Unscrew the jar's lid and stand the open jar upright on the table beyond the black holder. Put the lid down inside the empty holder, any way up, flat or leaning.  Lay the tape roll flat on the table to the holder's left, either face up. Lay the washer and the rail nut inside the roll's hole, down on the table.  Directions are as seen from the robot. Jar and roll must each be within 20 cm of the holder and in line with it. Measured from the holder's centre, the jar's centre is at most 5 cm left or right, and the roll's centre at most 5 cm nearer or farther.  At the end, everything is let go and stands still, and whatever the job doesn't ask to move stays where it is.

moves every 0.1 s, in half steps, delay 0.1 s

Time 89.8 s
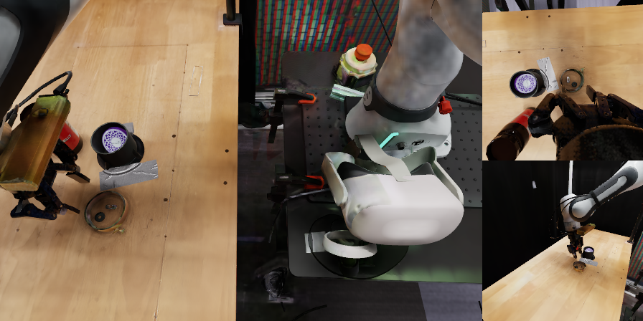C563 R427632298529596498491500400061e513516326

R512504509502500506522
R506508511502500506513
R503506508500500507500
R502500503
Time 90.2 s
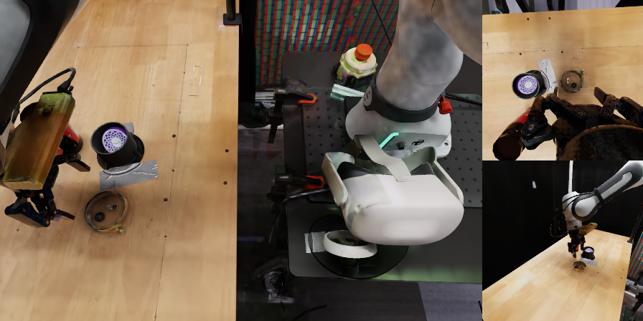C563 R428631299527596498491501400088e515513326

R503494500
R503490498
R500492497
hold
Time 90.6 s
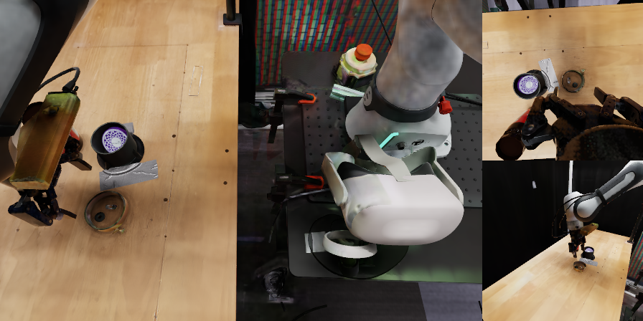C563 R429631299525597499491501400088e516511325

hold
R499506498
R499506498
R498504497
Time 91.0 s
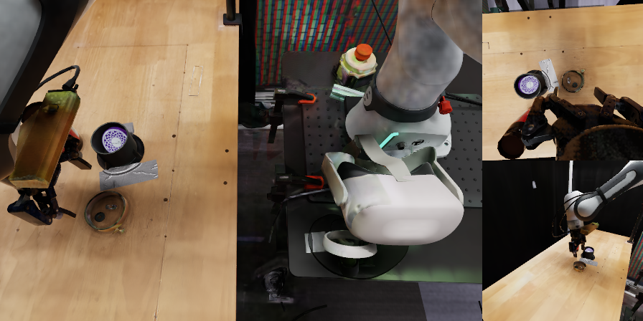C563 R429630299524597499491501400088e517511325

R496504498
R496502498
R496502498
R496502498
R496502498
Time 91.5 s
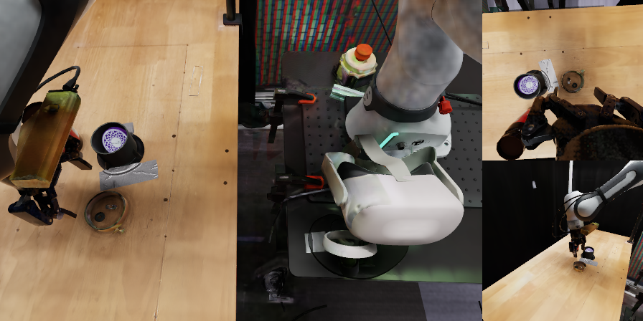C563 R429630299525597498491501400088e517511325

R496502498
R497502500
R496502501
R496502501
R494502499
R496500498
R496500498
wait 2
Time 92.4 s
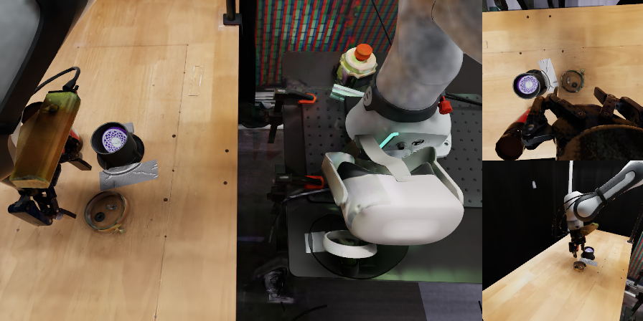C563 R428631299525597498491500400088e517511325

hold
hold
hold
hold
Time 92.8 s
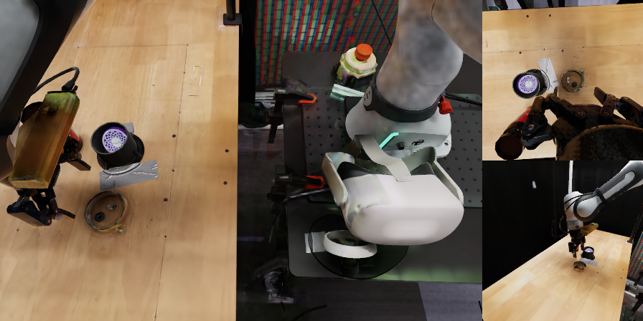C563 R428631299524597498491500400088e516511325

hold
hold
hold
hold
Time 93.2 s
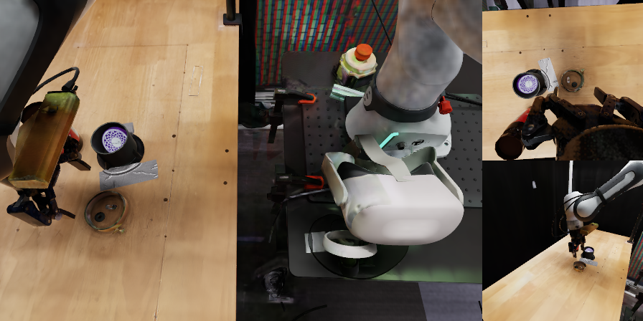C563 R428631299524597498491500400088e516511325

hold
hold
hold
hold
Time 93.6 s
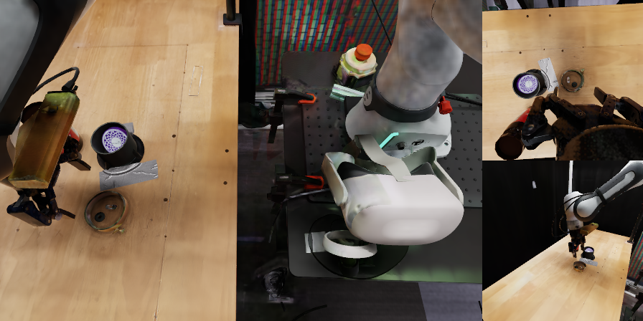C563 R428631299524597498491500400088e516511325

done
